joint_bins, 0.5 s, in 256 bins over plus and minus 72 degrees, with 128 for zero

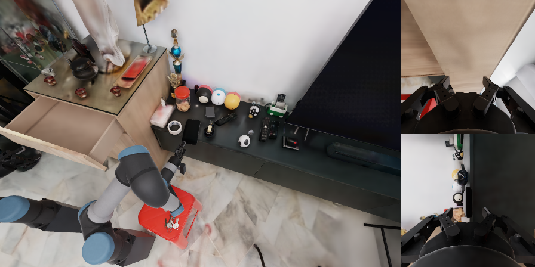R joints -218 -41 127 -255 -58 85, 615 -397 151, 98 -10 -15, -15 1 -99, 77. L joints -162 -135 146 -18 -218 87, 255 266 346, 82 -57 7, -9 0 100, 85. Camera 174 -657 1122, 50 17 -85, 32 -95 0

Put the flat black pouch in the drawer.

131 129 121 134 125 129 230 128 128 128 128 128 128 255
